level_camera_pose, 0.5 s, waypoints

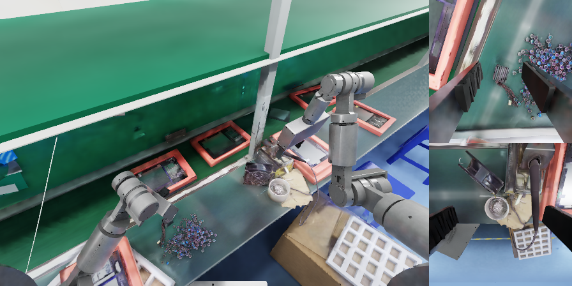R 284 576 516, -8 99 12, 84 0 54, 96. L -179 727 361, 15 96 25, 83 1 -56, 44. Base. Camera 842, 0 72 69, 100 -1 0
R571644379492599512584500554096 L455682340515596525583501444044 B500500500

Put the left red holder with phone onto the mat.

L449693366504600504561501421036
